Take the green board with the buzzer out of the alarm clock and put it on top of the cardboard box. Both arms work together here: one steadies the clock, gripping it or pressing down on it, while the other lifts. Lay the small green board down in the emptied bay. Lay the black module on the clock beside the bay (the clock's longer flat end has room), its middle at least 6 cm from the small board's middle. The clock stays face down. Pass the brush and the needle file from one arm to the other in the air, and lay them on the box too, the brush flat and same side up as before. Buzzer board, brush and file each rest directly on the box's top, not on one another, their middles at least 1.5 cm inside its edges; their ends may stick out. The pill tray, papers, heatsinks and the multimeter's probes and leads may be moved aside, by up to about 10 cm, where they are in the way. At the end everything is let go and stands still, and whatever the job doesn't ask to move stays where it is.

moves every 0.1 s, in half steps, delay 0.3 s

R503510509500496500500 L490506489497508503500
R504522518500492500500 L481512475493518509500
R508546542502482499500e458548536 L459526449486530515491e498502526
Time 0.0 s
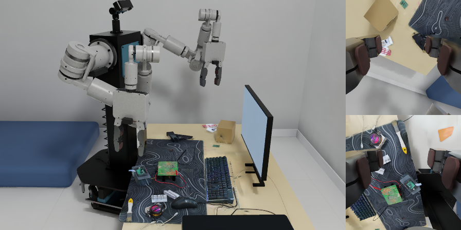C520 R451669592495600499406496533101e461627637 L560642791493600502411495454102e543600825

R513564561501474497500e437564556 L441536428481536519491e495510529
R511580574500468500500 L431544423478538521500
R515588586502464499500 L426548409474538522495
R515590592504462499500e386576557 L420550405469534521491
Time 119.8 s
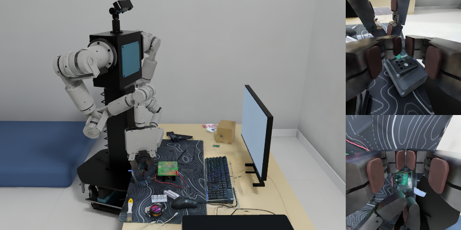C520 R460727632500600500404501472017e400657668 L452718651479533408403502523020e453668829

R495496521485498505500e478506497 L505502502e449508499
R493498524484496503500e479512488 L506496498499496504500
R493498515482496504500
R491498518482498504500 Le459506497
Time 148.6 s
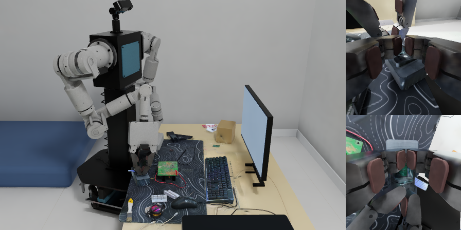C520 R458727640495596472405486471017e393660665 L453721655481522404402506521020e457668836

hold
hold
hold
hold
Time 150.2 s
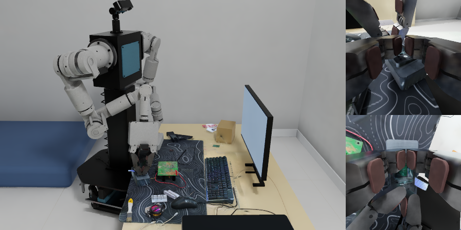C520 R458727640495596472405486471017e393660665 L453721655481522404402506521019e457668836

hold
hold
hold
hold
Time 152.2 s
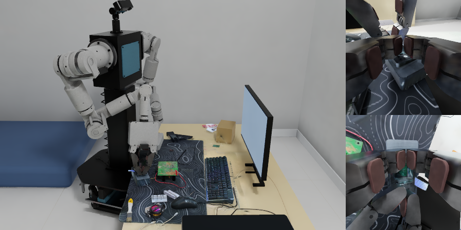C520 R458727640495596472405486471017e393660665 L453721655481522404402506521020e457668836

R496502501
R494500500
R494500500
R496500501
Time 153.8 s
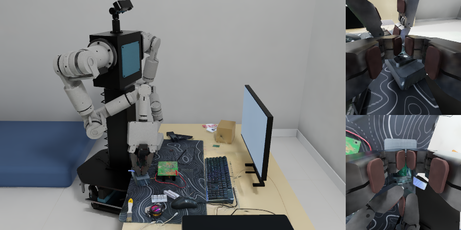C520 R456727640495596472405486471017e392660665 L453721655481522404402506521020e457668836

hold
hold
hold
hold
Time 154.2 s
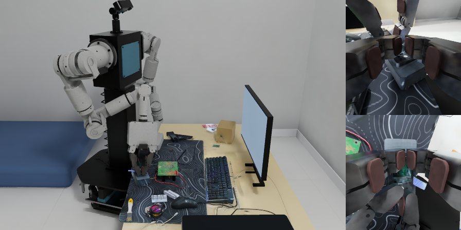C520 R456727640495596472405486471017e392660665 L453721655481522404402506521019e457668836

hold
hold
hold
hold
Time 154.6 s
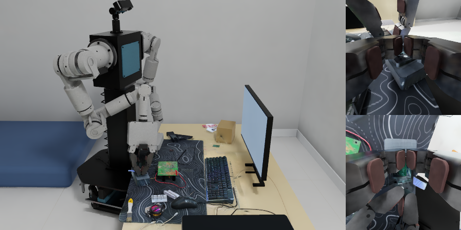C520 R456727640495596472405486471017e392660665 L453721655481522404402506521019e457668836

hold
hold
hold
hold
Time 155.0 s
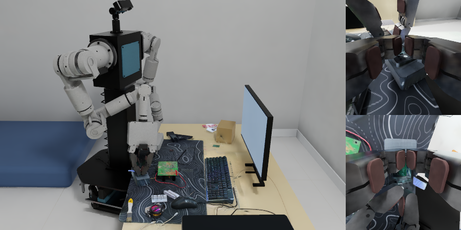C520 R456727640495596472405486471017e392660665 L453721655481522404402506521020e457668836

hold
hold
hold
hold
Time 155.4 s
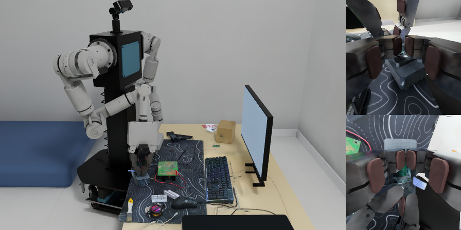C520 R456727640495596472405486471017e392660665 L453721655481522404402506521020e457668836

hold
hold
hold
hold
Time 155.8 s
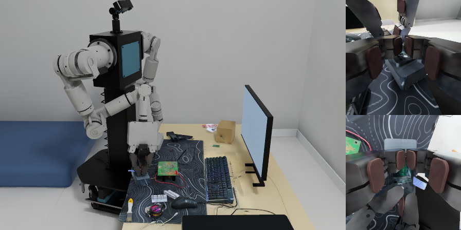C520 R456727640495596472405486471017e392660665 L453721655481522404402506521019e457668836

hold
hold
hold
hold
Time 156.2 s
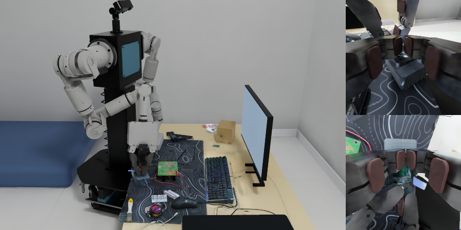C520 R456727640495596472405486471017e392660665 L453721655481522404402506521020e457668836

hold
hold
hold
hold
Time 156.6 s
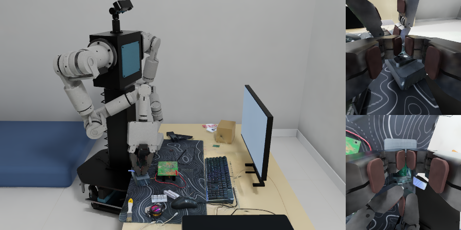C520 R456727640495596472405486471017e392660665 L453721655481522404402506521020e457668836

hold
hold
hold
hold
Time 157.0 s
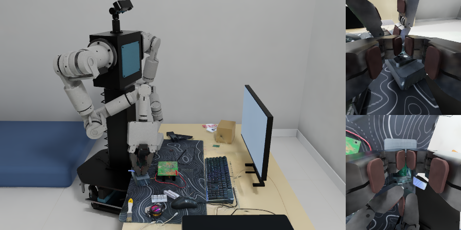C520 R456727640495596472405486471017e392660665 L453721655481522404402506521019e457668836

hold
hold
hold
hold
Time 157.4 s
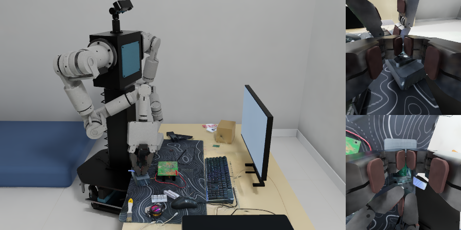C520 R456727640495596472405486471017e392660665 L453721655481522404402506521019e457668836

hold
hold
hold
hold
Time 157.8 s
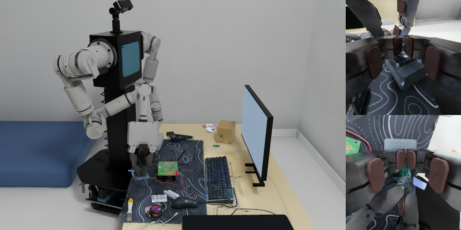C520 R456727640495596472405486471017e392660665 L453721655481522404402506521020e457668836

hold
hold
R499500498
hold
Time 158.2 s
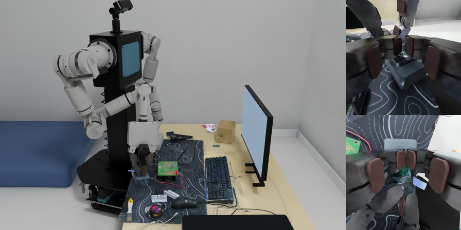C520 R456727640495596472405486471017e392660665 L453721655481522404402506521020e457668836

R501502497
R501500496
R501500496
R501500496
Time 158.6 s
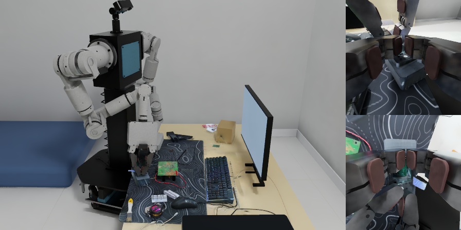C520 R456727640495596472405486471017e392660665 L453721655481522404402506521019e457668836

hold
R501498497
hold
hold
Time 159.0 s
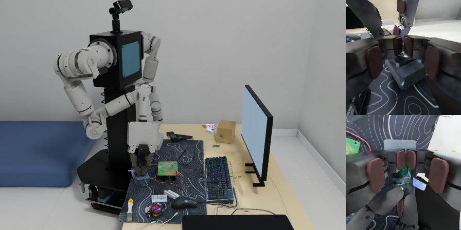C520 R456727640495596472405486471017e392660664 L453721655481522404402506521020e457668836

hold
hold
hold
hold
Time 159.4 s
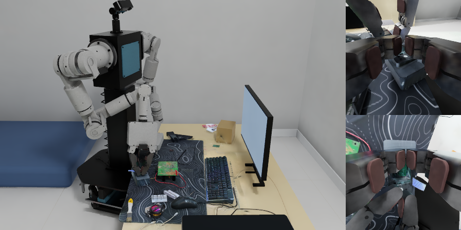C520 R456727639495596472405486471017e392660664 L453721655481522404402506521020e457668836

hold
hold
hold
hold
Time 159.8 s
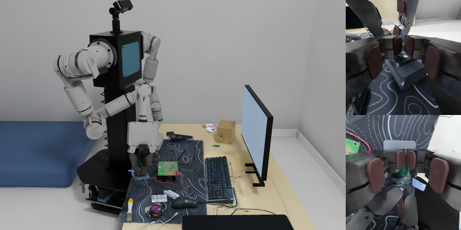C520 R456727639495596472405486471017e392660664 L453721655481522404402506521019e457668836

hold
hold
hold
hold
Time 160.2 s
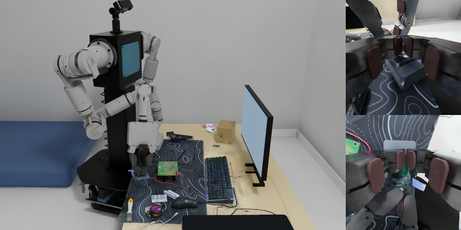C520 R456727639495596472405486471017e392660664 L453721655481522404402506521019e457668836

hold
hold
hold
hold
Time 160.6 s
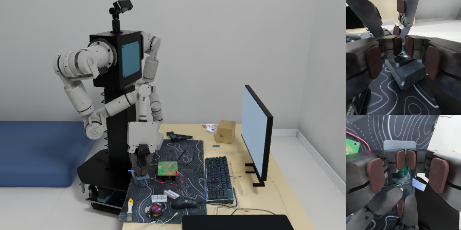C520 R456727639495596472405486471017e392660664 L453721655481522404402506521020e457668836

hold
hold
hold
hold
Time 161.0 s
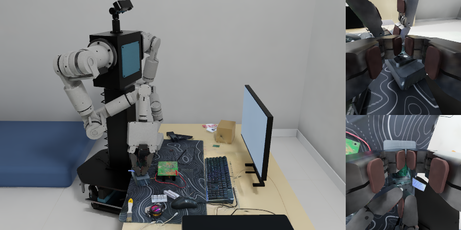C520 R456727639495596472405486471017e392660664 L453721655481522404402506521020e457668836

hold
hold
hold
hold
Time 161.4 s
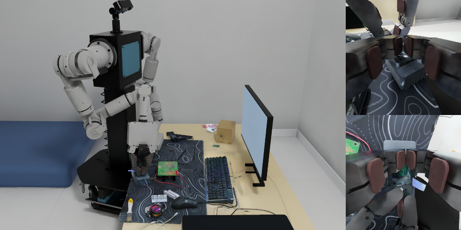C520 R456727639495596472405486471017e392660664 L453721655481522404402506521019e457668836

hold
hold
hold
hold
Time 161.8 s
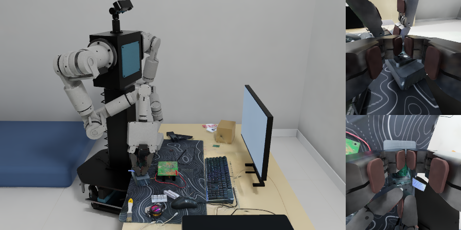C520 R456727639495596472405486471017e392660664 L453721655481522404402506521020e457668836

hold
hold
hold
hold
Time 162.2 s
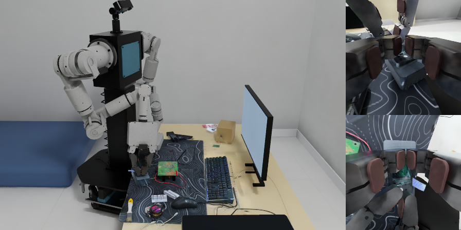C520 R456727639495596472405486471017e392660664 L453721655481522404402506521020e457668836

hold
hold
hold
hold
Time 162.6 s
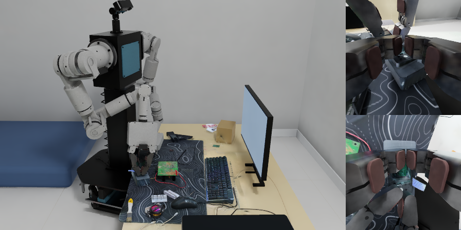C520 R456727639495596472405486471017e392660664 L453721655481522404402506521019e457668836

hold
hold
hold
hold
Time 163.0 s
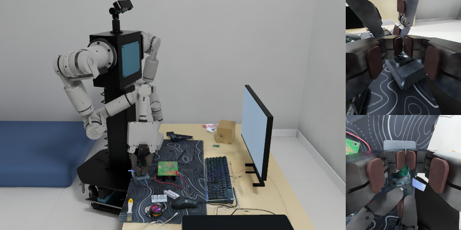C520 R456727639495596472405486471017e392660664 L453721655481522404402506521019e457668836

hold
hold
hold
hold
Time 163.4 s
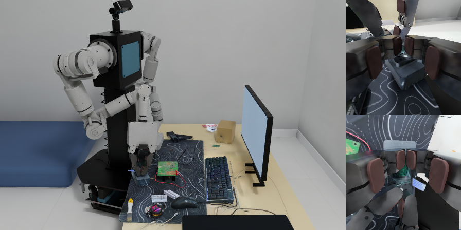C520 R456727639495596472405486471017e392660664 L453721655481522404402506521020e457668836

hold
hold
hold
hold
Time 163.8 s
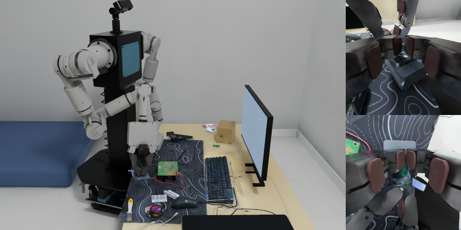C520 R456727639495596472405486471017e392660664 L453721655481522404402506521019e457668836

hold
hold
R500502500
R497502503
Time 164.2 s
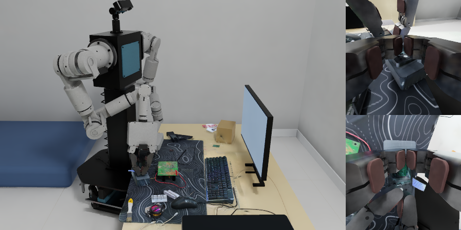C520 R456727639495596472405486471017e392660664 L453721655481522404402506521019e457668836

R495500504
R497500503
R497500503
R497502503
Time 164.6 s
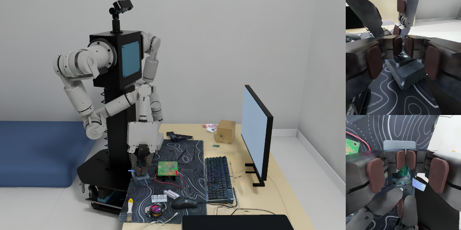C520 R456727639495596472405486471017e392660664 L453721655481522404402506521020e457668836

R498502505
R498500505
hold
hold
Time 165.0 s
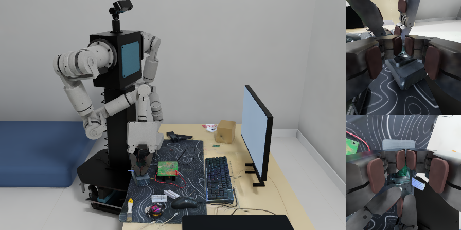C520 R456727639495596472405486471017e391660664 L453721655481522404402506521020e457668836

hold
hold
hold
hold
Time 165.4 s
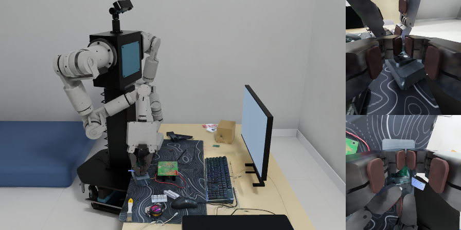C520 R456727640495596472405486471017e391660664 L453721655481522404402506521019e457668836

hold
hold
hold
hold
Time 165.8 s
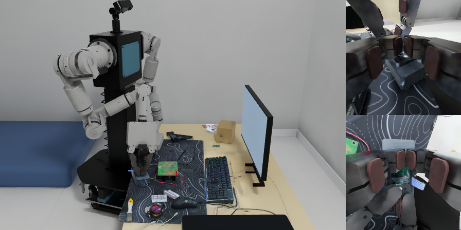C520 R456727640495596472405486471017e391660664 L453721655481522404402506521020e457668836

hold
hold
hold
hold
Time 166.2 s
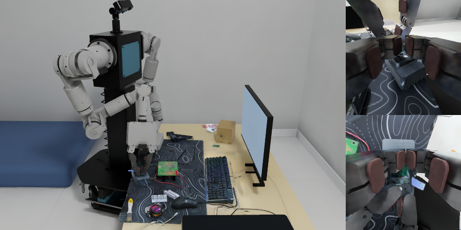C520 R456727640495596472405486471017e391660664 L453721655481522404402506521020e457668836

hold
hold
hold
hold
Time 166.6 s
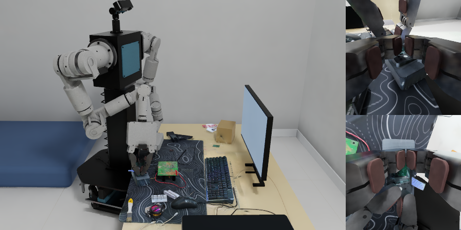C520 R456727640495596472405486471017e391660664 L453721655481522404402506521019e457668836

hold
hold
hold
hold
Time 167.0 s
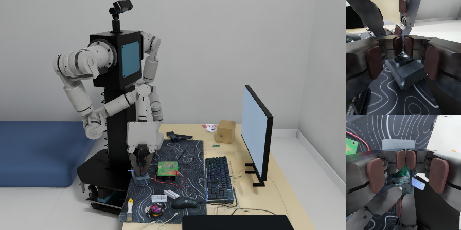C520 R456727640495596472405486471017e391660664 L453721655481522404402506521019e457668836

hold
hold
hold
hold
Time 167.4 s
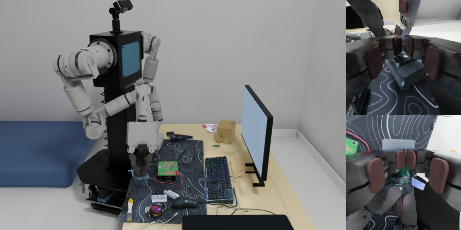C520 R456727640495596472405486471017e391660664 L453721655481522404402506521020e457668836

hold
hold
hold
hold
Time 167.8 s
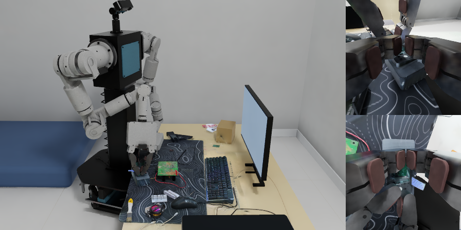C520 R456727640495596472405486471017e391660664 L453721655481522404402506521020e457668836

hold
hold
hold
hold
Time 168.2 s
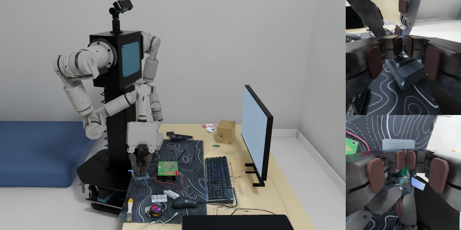C520 R456727640495596472405486471017e391660664 L453721655481522404402506521019e457668836

hold
hold
hold
hold
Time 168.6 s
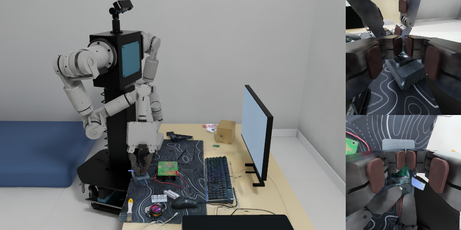C520 R456727640495596472405486471017e391660664 L453721655481522404402506521020e457668836

hold
hold
hold
hold
